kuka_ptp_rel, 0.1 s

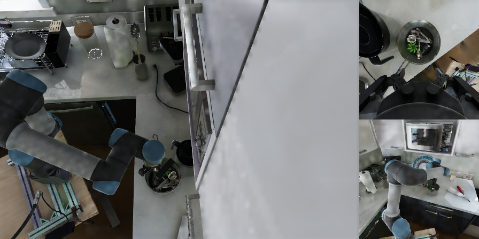R joints -204 -71 88 -97 -85 19, 584 -92 199, -13 15 -98, -69 -72 -2, 85. Camera 686 -410 1238, 3 45 -89, 100 -7 0

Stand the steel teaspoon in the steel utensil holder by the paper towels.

; hold
